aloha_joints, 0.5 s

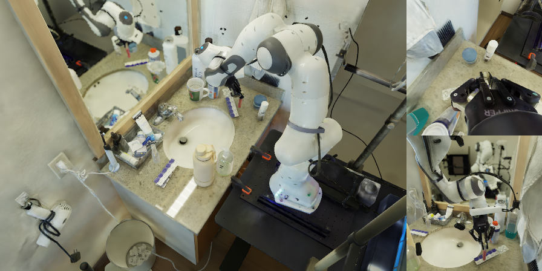R joints -28 22 4 -119 -33 115 -34, 396 -301 131, -50 -30 -81, -50 86 -1, 17. Camera -1 673 1193, 32 -50 -81, -84 -54 0
[-0.496, 0.388, 0.067, -2.078, -0.584, 2.012, -0.595, 0.20]

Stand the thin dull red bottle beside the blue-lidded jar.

[-0.540, 0.493, 0.028, -1.964, -0.618, 2.034, -0.665, 0.00]
